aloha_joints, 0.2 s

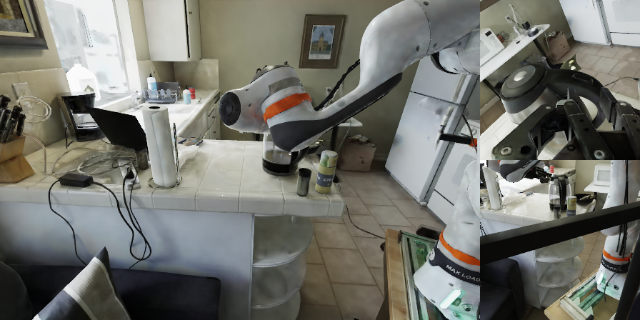R joints -4 11 28 -108 -62 70 -26, 507 -50 833, -13 -94 -32, -87 27 -42, 32. Camera 294 680 1045, 45 -79 -42, -87 -50 1
[-0.063, 0.184, 0.496, -1.879, -1.084, 1.215, -0.447, 0.36]

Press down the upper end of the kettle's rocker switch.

[0.062, 0.438, 0.532, -1.581, -1.028, 0.981, -0.616, 0.84]
